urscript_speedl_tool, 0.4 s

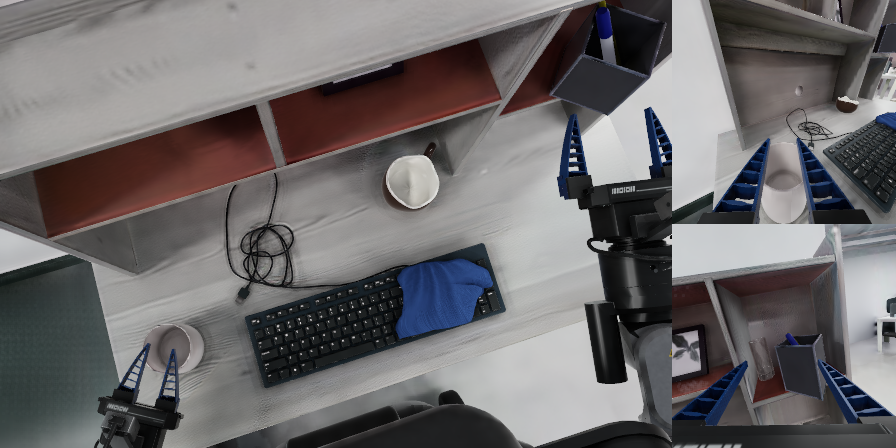R 339 673 277, -14 -13 98, 97 18 16, 101. L -277 936 -3, 21 4 98, 98 0 -21, 36. Camera 1065, 0 98 22, 100 0 0

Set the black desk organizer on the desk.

speedl(in_tool([-0.046, -0.004, 0.000, -0.51, 0.20, 0.27]), a=5) # right
rq_move(0) # right
speedl(in_tool([0.000, 0.000, 0.000, 0.00, 0.00, 0.00]), a=5) # left
rq_move(164) # left
